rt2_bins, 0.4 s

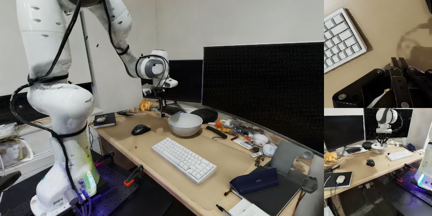R 485 -51 149, 3 1 -100, 71 70 3, 8. Camera -217 -560 503, 76 56 -34, 58 -81 -4

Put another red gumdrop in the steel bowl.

0 189 91 87 128 128 129 254
